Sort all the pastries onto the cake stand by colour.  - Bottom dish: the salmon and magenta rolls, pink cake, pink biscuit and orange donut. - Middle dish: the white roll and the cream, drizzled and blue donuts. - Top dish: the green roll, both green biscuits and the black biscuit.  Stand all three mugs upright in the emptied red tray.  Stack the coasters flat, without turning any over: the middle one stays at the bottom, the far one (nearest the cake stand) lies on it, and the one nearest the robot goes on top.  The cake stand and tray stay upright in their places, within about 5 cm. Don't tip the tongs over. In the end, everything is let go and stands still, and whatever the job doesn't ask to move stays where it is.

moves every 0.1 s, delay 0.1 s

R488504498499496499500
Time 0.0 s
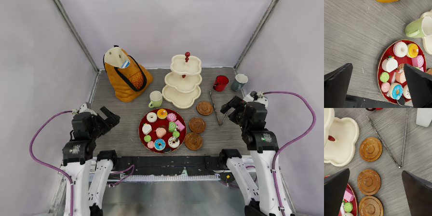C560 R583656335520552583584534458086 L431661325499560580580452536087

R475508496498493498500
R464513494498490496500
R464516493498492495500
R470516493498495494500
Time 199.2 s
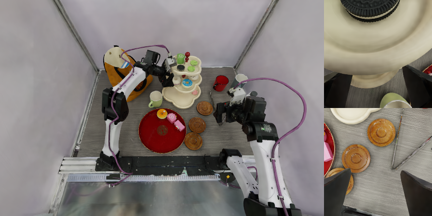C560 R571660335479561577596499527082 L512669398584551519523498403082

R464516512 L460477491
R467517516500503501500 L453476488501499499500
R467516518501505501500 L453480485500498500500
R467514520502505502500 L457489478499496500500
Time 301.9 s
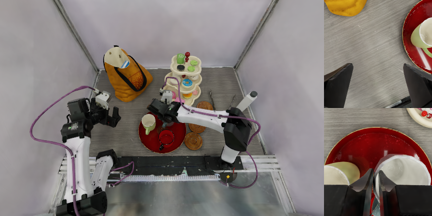C560 R497684347494574567600507501008 L432660335532561572591501459086

R512516507504506492492
R512514507504506492492
R512514507504506492492
R512514507504506492492
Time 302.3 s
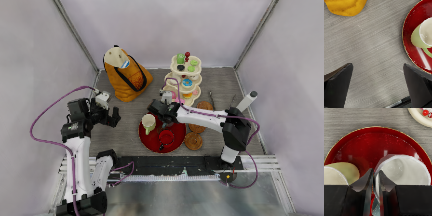C560 R497685347494574567600507501008 L432660335532561572591501459086

R512513506504506492492
R510508505504504493492
R508502504504503495492
R507502503502502496492
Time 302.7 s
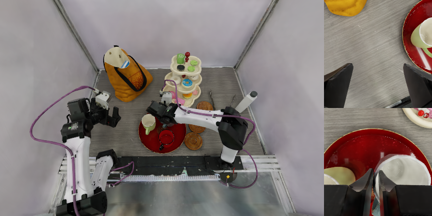C560 R498688348500572569600503498008 L432660335532561572591501459086

R506502501501501497492
R504502500
R504502499
R503502498
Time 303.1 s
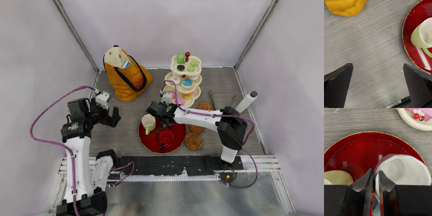C560 R499688349502571571600501496008 L432660335532561572591501459086

R502502498
R502502498
R502502498
R502502498
R502502498
R502502498
R502502498
R502502498
R502502498499500499528
R502502498499500499528
R502502498499500499526
R497500500
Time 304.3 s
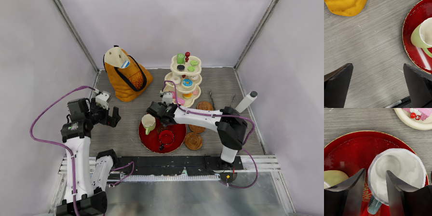C560 R500689349504571570600498496034 L432660335532561572591501459086

R495498501
R494498501500499503500
R494498501
R495492501
R495485501
R495477501
R495469501
R494457501500500503500
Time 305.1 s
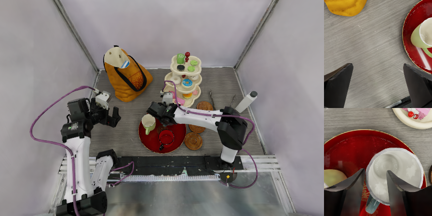C560 R501688348505571570600497496035 L432660335532561572591501459086

R496450500500500503500
R510453500496502503500
R524460500492504503500
R539470499488506503500
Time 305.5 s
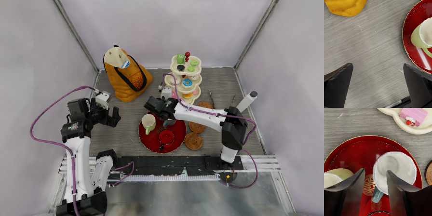C560 R500678349505572570600498496035 L432660335532561572591501459086

R546475501486508504500
R546479500485509505500
R543482498484508506500
R541485497483508507500
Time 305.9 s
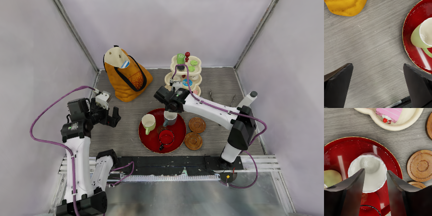C560 R514674352512579560599496486035 L432660335532561572591501459086

R541485497483508508500
R540484496484507508500
R539483496484506509500
R538484497485507509500
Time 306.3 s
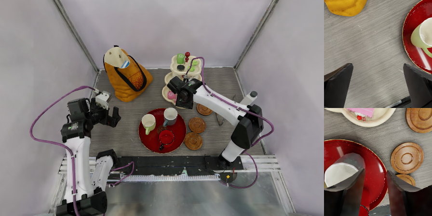C560 R529674353516588545596495474035 L432660335532561572591501459086

R538485499485507510500
R537489501486509510500
R536491502486510511500
R533496506486512511500
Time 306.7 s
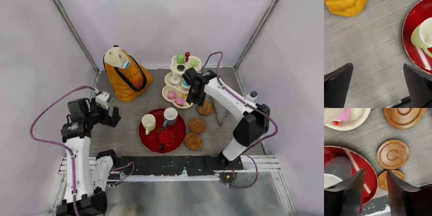C560 R544673356516594530592496462035 L432660335532561572591501459086

R531501510486514512500
R527510514486516512500
R523515517487518512500
R517517520489520512500
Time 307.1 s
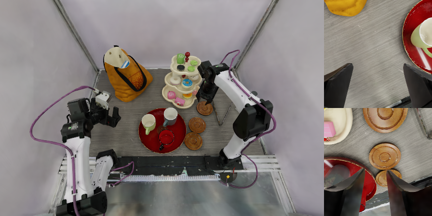C560 R557675360513598515584497446035 L432660335532561572591501459086

R513517524492523512500
R508519528495525511500
R505521530496527510500
R500521531498526509500
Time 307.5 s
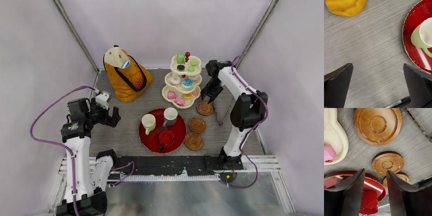C560 R564683367509599503571496430035 L432660335532561572591501459086

R497518530500524509500
R495514527501522508500
R494505522502516507500
R494502520503514506500
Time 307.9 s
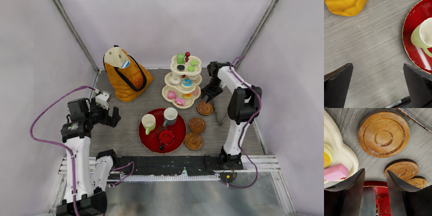C560 R566692374506600499556495417035 L432660335532561572591501459086

R495501518503512506500
R496502517502512506500
R497503516501511506500
R497503515501510505500
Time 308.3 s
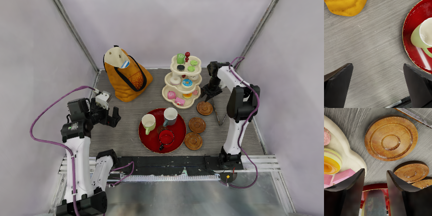C560 R565694377505600499548497412035 L432660335532561572591501459086

R496502514501509505500
R496500514502509505500
R496500514502509505500
R497498511502507505500
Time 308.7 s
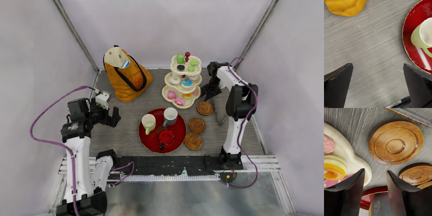C560 R566696380504600498542497409035 L432660335532561572591501459086

R497497509502506505500
R496495508501504505500
R496495507501504505500
R496495506501503504500
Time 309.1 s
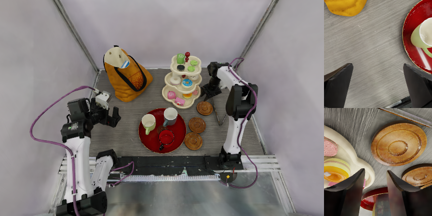C560 R566697381504600499539498408035 L432660335532561572591501459086

R496495505501503504500
R497496504500503504500
R497497502500502503500
hold
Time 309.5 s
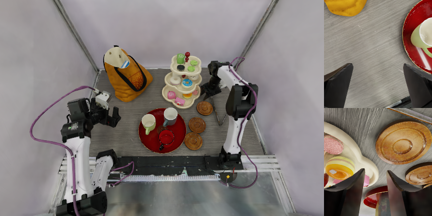C560 R565696383501600501537501407035 L432660335532561572591501459086

R499500496
R500500497
R500500497
R500501498
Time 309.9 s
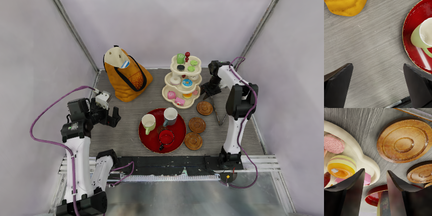C560 R565696383499600500536501407035 L432660335532561572591501459086

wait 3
R501513499
R501524499
R501525499
R501527500
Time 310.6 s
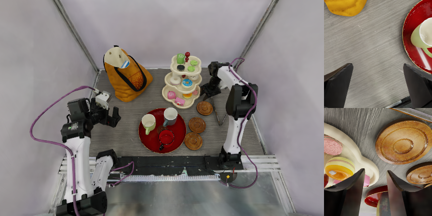C560 R565698382499600499536499407035 L432660335532561572591501459086

R500525504
R500525504
R501524503
R501520502
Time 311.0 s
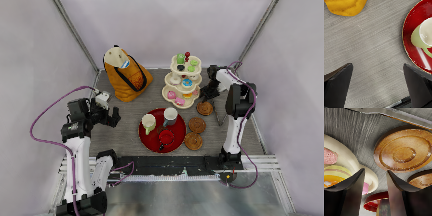C560 R565704382499600499536499407035 L432660335532561572591501459086

R501517502
R501515502
R501516501
R501517499
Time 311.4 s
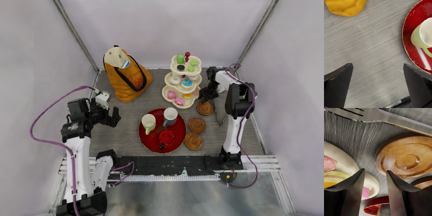C560 R565707383499600500536500407035 L432660335532561572591501459086

R501517499
R501514499
R501511500
R501509500
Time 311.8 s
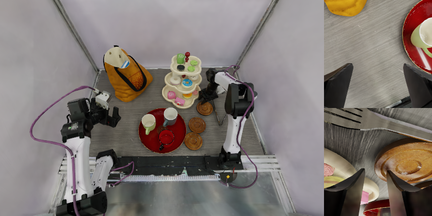C560 R565710382499600500536500407035 L432660335532561572591501459086

R501507499
R501507498
R501507498
R501506498
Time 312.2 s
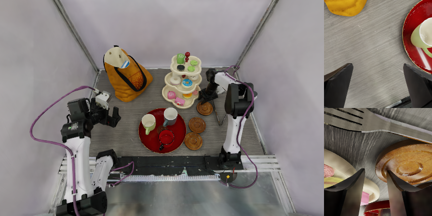C560 R565711383499600500536500407035 L432660335532561572591501459086

R501506498
R501505497
R501505497
R501505497
R501505497
R501505497
R501505497
R501505497
R501505497
R501505497499500499464
R501505497499500499464
R501505500500500499476
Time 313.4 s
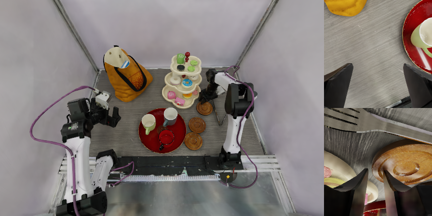C560 R565711382499600499536499407018 L432660335532561572591501459086

R501505502501500499489
R501505502501500499489
R501505502501500499489
R497500496
R494496490
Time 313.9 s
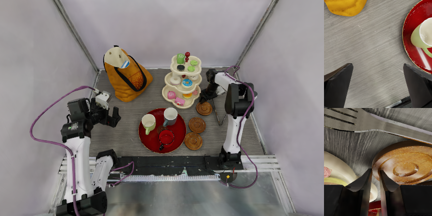C560 R565711381499600499536499407012 L432660335532561572591501459086

R491483484
R489471479
R489472483
R492472489
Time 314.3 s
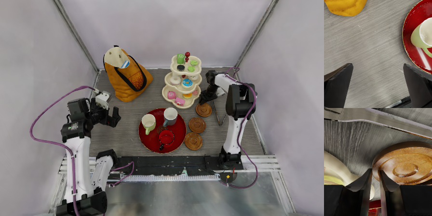C560 R563710378499600499536499407012 L432660335532561572591501459086

R497475496
R500478498
R500479498
R500479498
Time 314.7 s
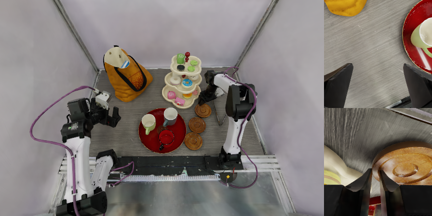C560 R562709376499600498536498407011 L432660335532561572591501459086

R500480499
R499485501
R499493502
R499499503
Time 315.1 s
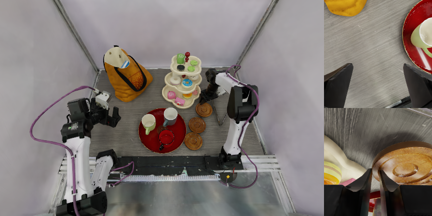C560 R562704375500600499536499407011 L432660335532561572591501459086

R499500504
R499500505
R499501505
R499502503
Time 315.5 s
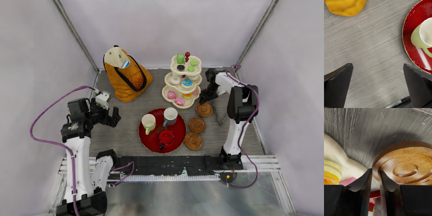C560 R562703376500600500536500407011 L432660335532561572591501459086

R500503502
R500504501
R500504501
R500504501
R500504501
R495502491
R490499482
R487497475
R486493469
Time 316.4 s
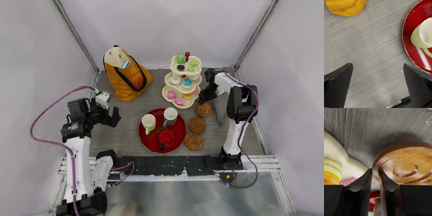C560 R560704374500600499536499407011 L432660335532561572591501459086

R488486472
R489485474503501501490
R489488473
R488491471
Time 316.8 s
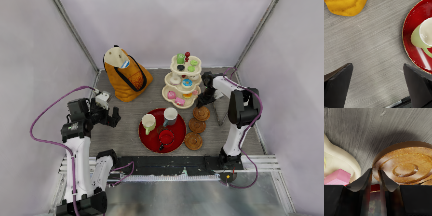C560 R556702367500600499537499407011 L432660335532561572591501459086

R486494467
R485495465
R489495473
R491499477
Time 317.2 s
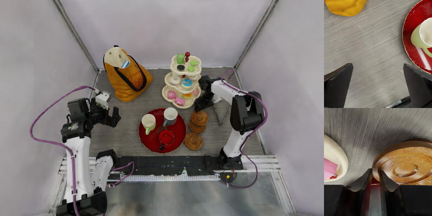C560 R551700358500600499538499408011 L432660335532561572591501459086

R494503481
R496506481
R497507484
R498508490
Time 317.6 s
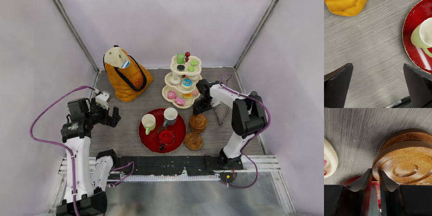C560 R549702353500600499537499407011 L432660335532561572591501459086

R499509491
R500507492
R500506493
R500507494
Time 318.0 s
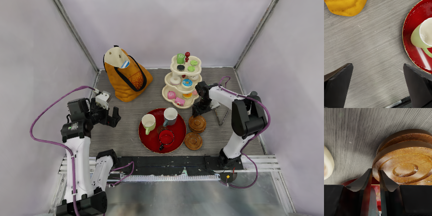C560 R548704352500600499537499407011 L432660335532561572591501459086

R501509493
R501510493
R502509493
R502507493
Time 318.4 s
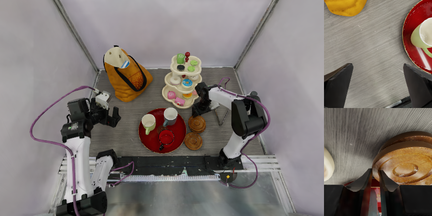C560 R548706353500600501537501407011 L432660335532561572591501459086

R502506492
R502506491
R502506490
R502504491
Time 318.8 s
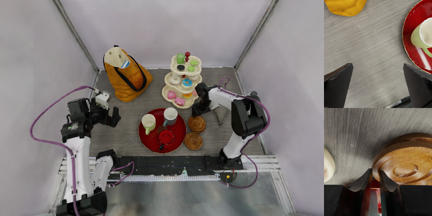C560 R548707352500600501536501407011 L432660335532561572591501459086

R501501495
R501500497
R500500497
hold
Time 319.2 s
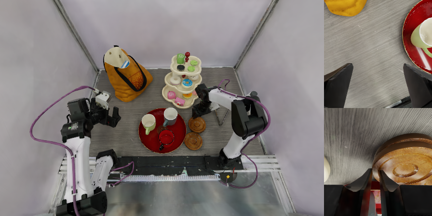C560 R548707351500600500536500407011 L432660335532561572591501459086

hold
hold
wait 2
R500500500500500500521
R500500500500500500521
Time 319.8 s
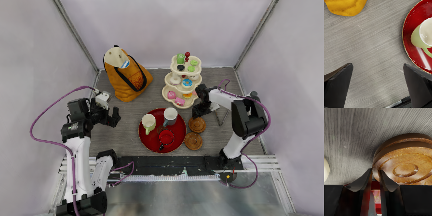C560 R548707351500600500536500407012 L432660335532561572591501459086

R500500500500500500519
hold
hold
hold
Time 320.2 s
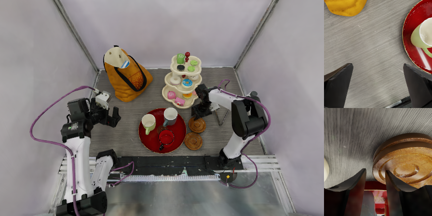C560 R548707350500600500536500407031 L432660335532561572591501459086

hold
R500492501
R501485500
R501473500
R500461502
R501459493502493500500
R503465480502486500500
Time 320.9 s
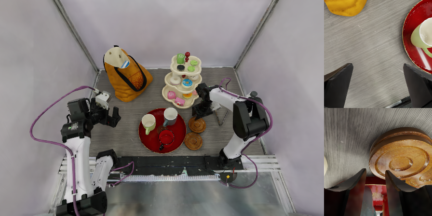C560 R549703349500600499536499407031 L432660335532561572591501459086

R506478463501478500500
R508489454499474499500
R510497449497471498500
R510500451498470498500
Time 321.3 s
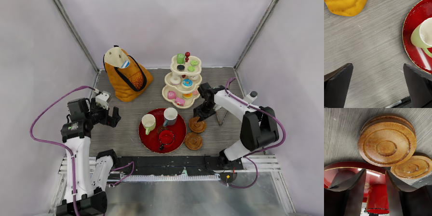C560 R549695340499600502552502414031 L432660335532561572591501459086

R509500453499470499500
R510500454499470499500
R509499458499471499500
R508500463499474499500
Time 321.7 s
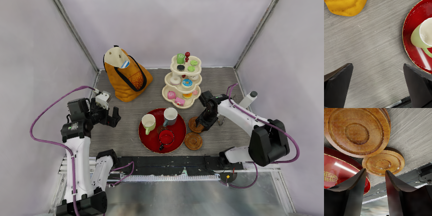C560 R552695326500600501573501432031 L432660335532561572591501459086

R507501469498478499500
R505501479498485499500
R504500483498487500500
R504501485498489500500
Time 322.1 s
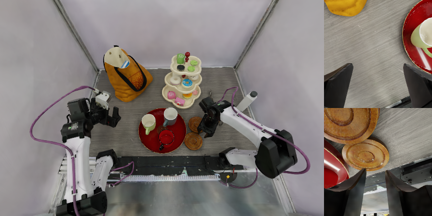C560 R553695317500600501585501447031 L432660335532561572591501459086

R504501484499489500500
R503500485499490500500
R502500487499491500500
R502500488498492500500
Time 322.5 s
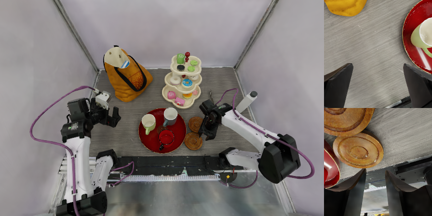C560 R554695313500600502589501455031 L432660335532561572591501459086

R502500488498493499500
R502500488498493499500
R502500491498495500500
R502501494498496500500
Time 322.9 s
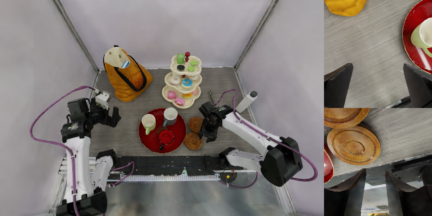C560 R554695310500600502592501460031 L432660335532561572591501459086

R502501496
R501501497
R501500498
R501500498
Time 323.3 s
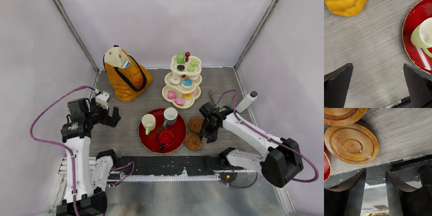C560 R554695309500600502593501462031 L432660335532561572591501459086

hold
hold
hold
hold
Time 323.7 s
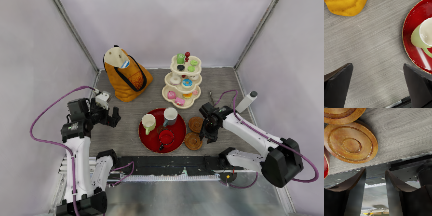C560 R555695309500600501593500464031 L432660335532561572591501459086

hold
hold
hold
hold
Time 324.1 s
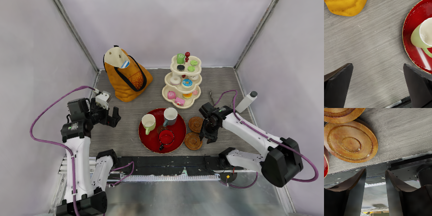C560 R554695308500600500593500464031 L432660335532561572591501459086

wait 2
R499512501
R499522501
R499523501
R498524504
R495520508504501502500
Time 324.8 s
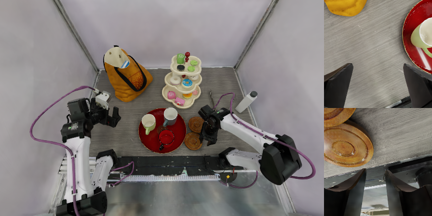C560 R556701306502600496593497464031 L432660335532561572591501459086

R495521508504501502500
R496519507504501501500
R495514508504501501500
R496511508504501502500
